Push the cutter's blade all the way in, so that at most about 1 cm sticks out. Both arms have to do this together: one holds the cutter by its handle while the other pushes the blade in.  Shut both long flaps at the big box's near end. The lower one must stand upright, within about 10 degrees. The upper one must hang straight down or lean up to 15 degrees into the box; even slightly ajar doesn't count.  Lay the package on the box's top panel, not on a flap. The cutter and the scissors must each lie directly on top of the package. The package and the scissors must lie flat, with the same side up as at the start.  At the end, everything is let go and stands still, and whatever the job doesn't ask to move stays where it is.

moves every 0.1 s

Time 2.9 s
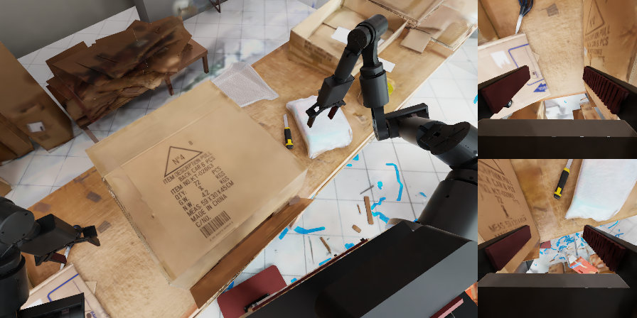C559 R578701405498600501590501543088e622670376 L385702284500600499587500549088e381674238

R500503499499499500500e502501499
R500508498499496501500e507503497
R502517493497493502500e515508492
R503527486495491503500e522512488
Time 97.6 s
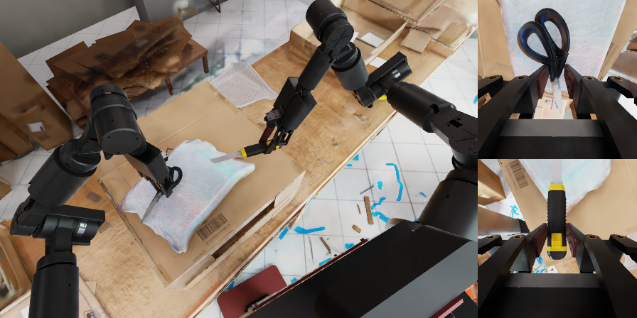C559 R520667355468594490470500595034e596640388 L448673321500600500585500447028e397632287

L513501502
L508500502
Re505496503 L506503501
Re506496503 L507506501500501500500
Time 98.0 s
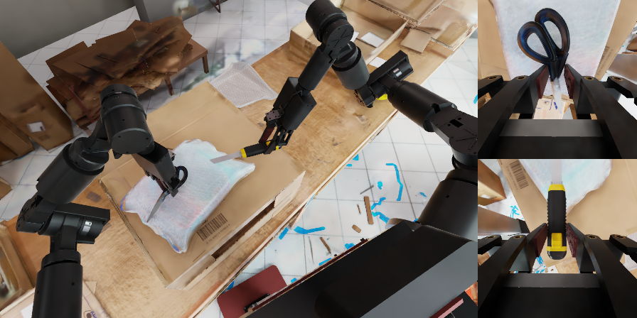C559 R520667355468594489470501595034e597639388 L451674322500600500584500446028e399632288

L507507501
L506507501
L505506500
L505505500
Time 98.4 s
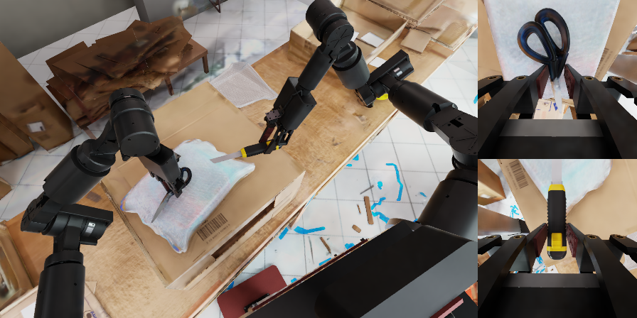C559 R520667355468594490470500595034e597639388 L453676322500600500584500446028e400633288

L504505501
L502505501
L501505500
L501505500
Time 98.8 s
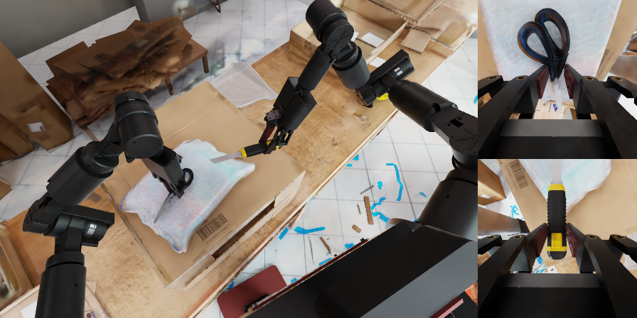C559 R520667355468594490470500595034e597639389 L454678323500600500584500446028e401634288

Re505496503 L501504500
Re506496503 L500504500
L500503500
L500503500
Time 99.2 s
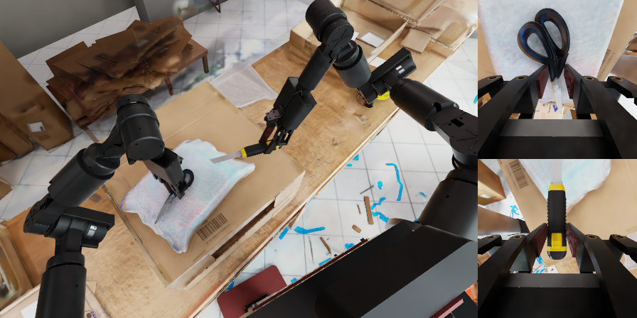C559 R520667355468594490470500595034e598638389 L454680322500600500584500446028e401635288

L500503500
L500503500
L500502500
L500502500
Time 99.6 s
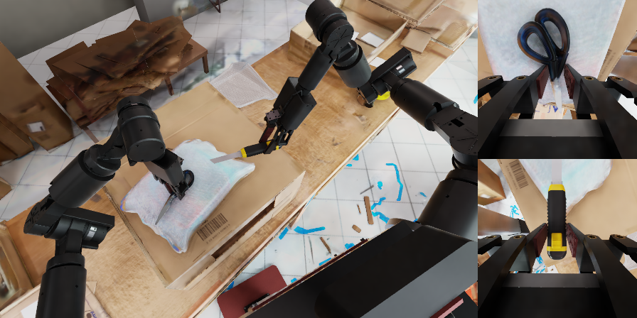C559 R520667355468594490470500595034e599638389 L454681322500600500584500446028e401636287

L501503500
L500503500
Re505496503 L500502500
Re506496503 L500502500
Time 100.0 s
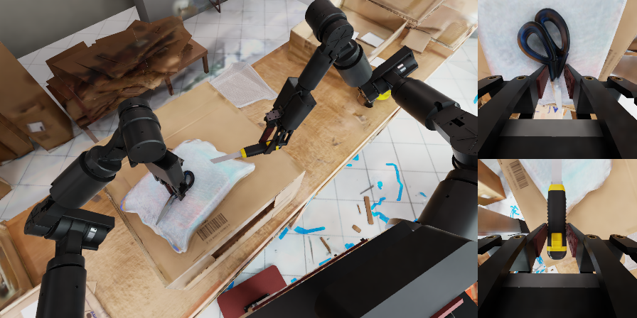C559 R520667355468594490470500595034e599637390 L454682322500600500584500446028e400636287

L500503501
L500503500
hold
hold
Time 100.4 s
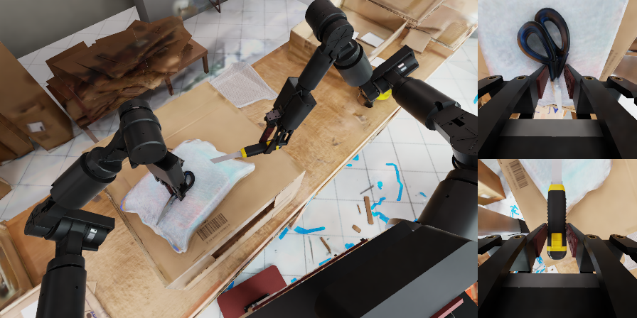C559 R520667355468594490470500595034e599637390 L454682322500600500584500446028e400637287

hold
hold
hold
L501500500500500500518
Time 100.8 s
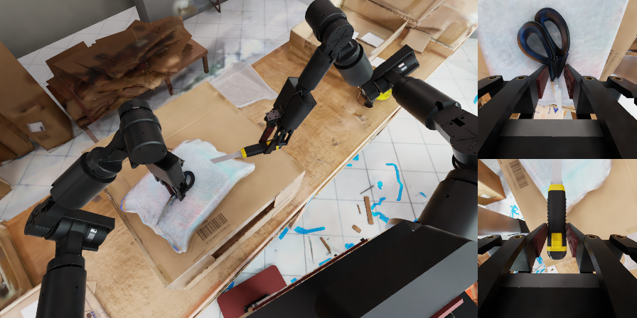C559 R520667355468594490470500595034e600636390 L454683322500600500584500446029e400637287

L500500500500500500518
L500500500500500500514
hold
hold
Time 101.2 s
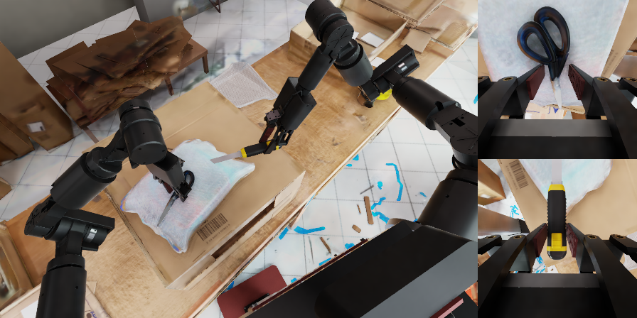C559 R520667355468594490470500595034e600636390 L454683322500600500584500446044e400637287

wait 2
L500494500
L500488500
L500486501
L500486501
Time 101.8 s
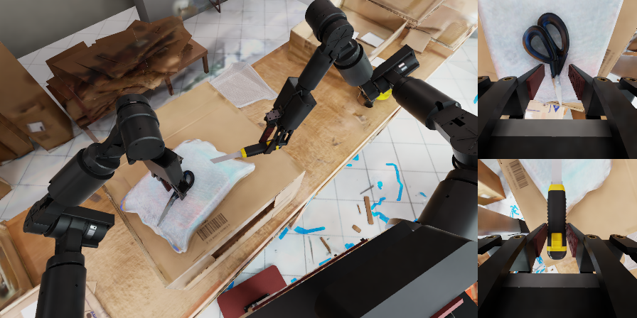C559 R520667355468594490470500595034e600636390 L454678323500600500584500446044e401634288

L500485500
L500490500
L502491503501503500460
L503489506502506500460
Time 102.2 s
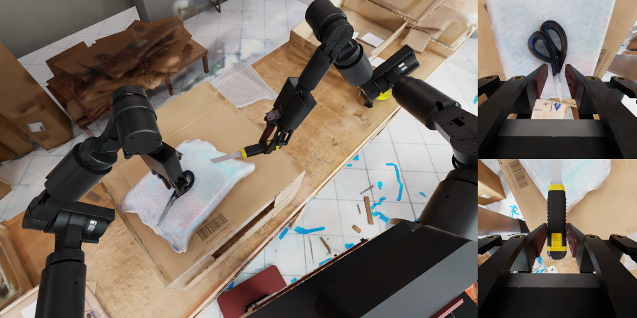C559 R520667355468594490470500595034e600636390 L455674323500600501582501443022e402631289

L503488507502507500469
L504493510503509501489
L506498512504512501500
L505500509503510500500
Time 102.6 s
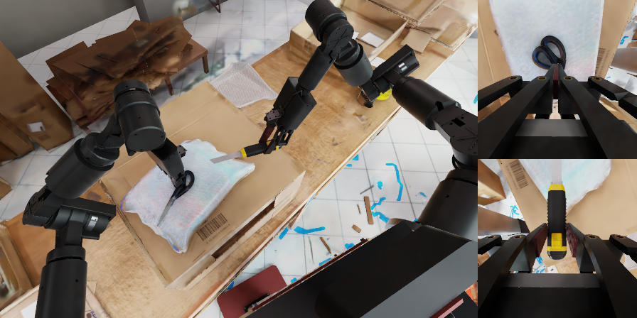C559 R520667355468594490470500595034e600636390 L457671327500600505573504431000e403629291

L505500510503509500500
L506500512504511501500
L505501510503510501500
L505501510503510500500
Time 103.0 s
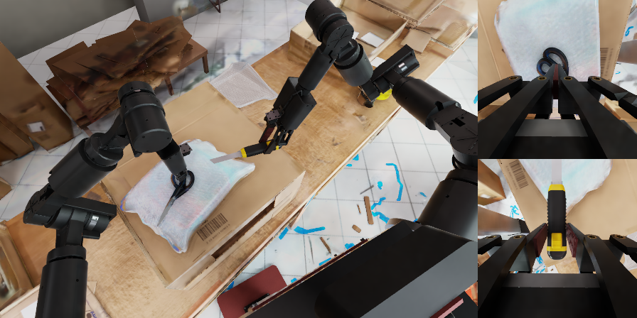C559 R520667355468594490470500595034e600636390 L459672332501599510560508421000e404628291

L506501512504512500500
L505501510503510500500
L504500509503508500500
L504500510503509501500
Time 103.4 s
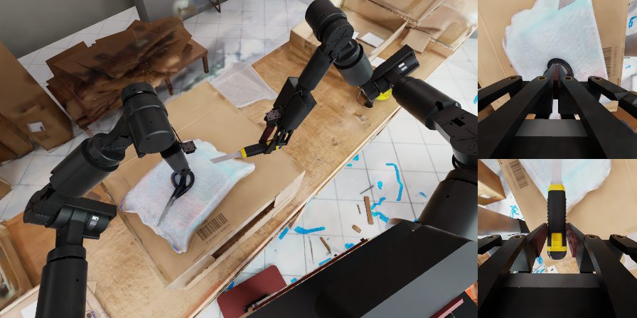C559 R520667355468594490470500595034e600636390 L462672336502599515547512412000e404628291

L505501510503509501500
L504500506502506500500
L503500505501505500500
L505500506502505500500
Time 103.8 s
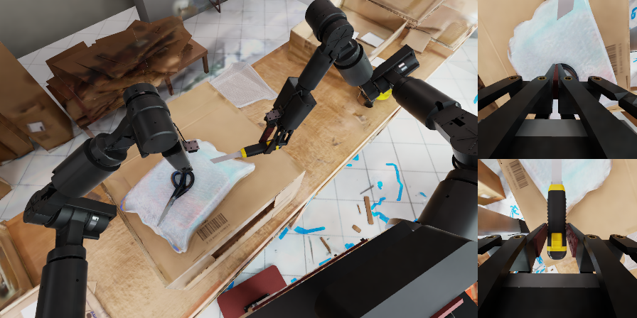C559 R520667355468594490470500595034e600636390 L463672339504598517538515409000e404628291

L505501506502505500500
L504501505501505500500
L504500504501504500500
L502500503
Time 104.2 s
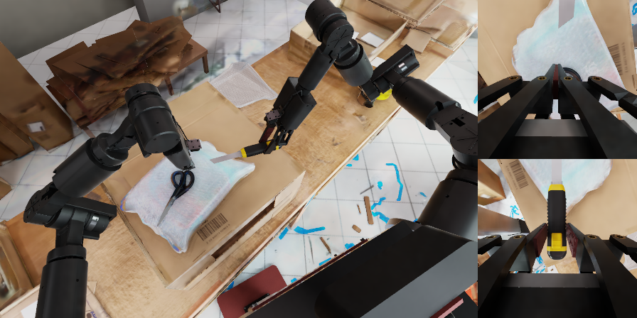C559 R520667355468594490470500595034e600636390 L465672341505598519532517407000e404628291

L503500502
L504500502
L504500501
L504500501
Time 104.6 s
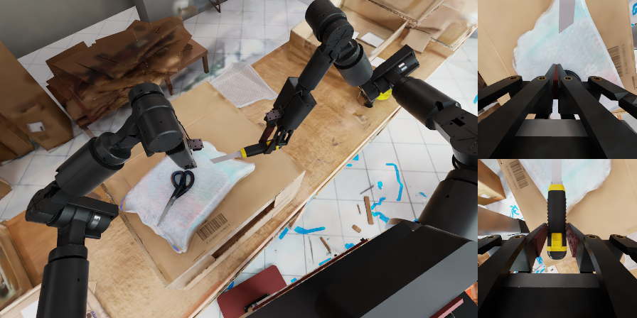C559 R520667355468594490470500595034e600636390 L466672342505598519531517407000e405628292

L504500501
L503500501
L502500501
L502500501
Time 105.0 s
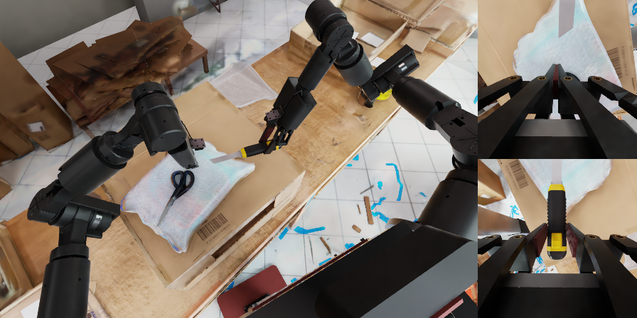C559 R520667355468594490470500595034e600636390 L467672342505598519531517406000e406628292

L503500501
L503499501
L502499501
L502500501e504504501
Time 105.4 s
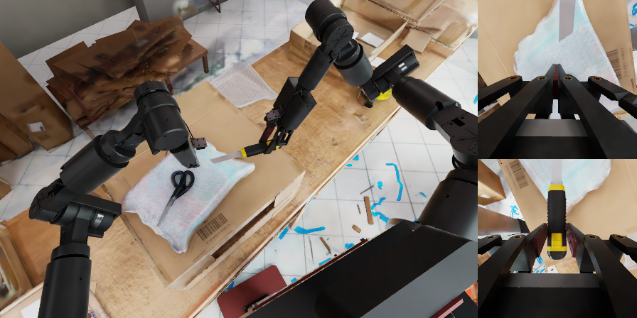C559 R520667355468594490470500595034e600636390 L468672343505598519531517407000e407627292

L502500501e504504501
L503500500
L502500501
L502500501
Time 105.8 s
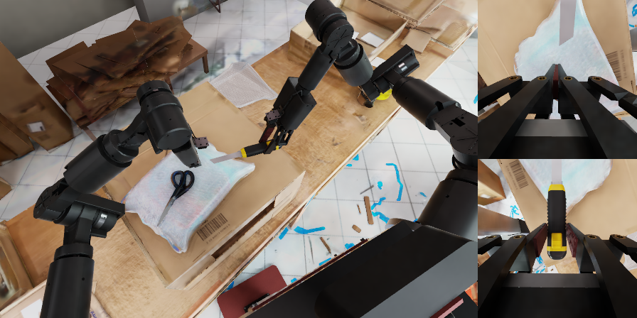C559 R520667355468594490470500595034e600636390 L469672343505598519531517407000e409628293

L502500501
hold
hold
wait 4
L506500500
